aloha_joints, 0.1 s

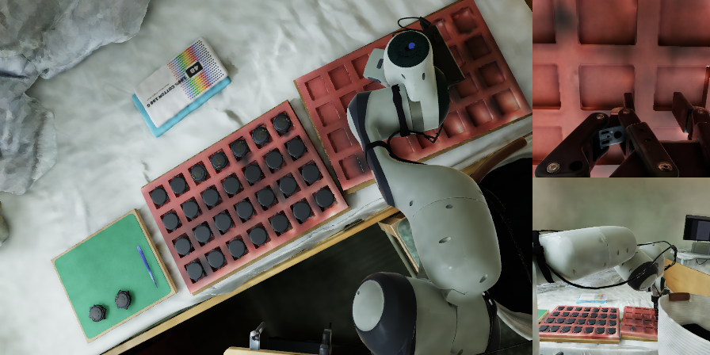R joints -27 76 32 -57 -47 127 -103, -137 -760 67, -12 -4 -99, -41 91 1, 42. Camera -6 -457 1137, 20 -8 -98, -98 -2 -20
[-0.471, 1.332, 0.557, -0.999, -0.818, 2.212, -1.792, 0.47]

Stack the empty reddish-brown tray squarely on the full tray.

[-0.464, 1.345, 0.552, -0.970, -0.822, 2.220, -1.782, 0.47]
